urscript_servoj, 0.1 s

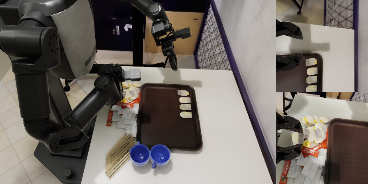R joints -6 -29 50 -126 -108 39 -79, 192 34 67, 10 33 -94, 15 -94 -32, 37. L joints -50 57 -64 -108 120 33 65, 474 224 123, 42 2 -91, 3 -100 0, 47. Camera 360 -681 886, -7 67 -74, 99 11 0
servoj([-0.1096, -0.5097, 0.8796, -2.1926, -1.8791, 0.6797, -1.3717]) # right
rq_move(152) # right
servoj([-0.8768, 0.9976, -1.1232, -1.8859, 2.1028, 0.5703, 1.1373]) # left
rq_move(125) # left

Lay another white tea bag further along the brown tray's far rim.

servoj([-0.1769, -0.5195, 0.8335, -2.2028, -1.9937, 0.6991, -1.4290]) # right
rq_move(172) # right
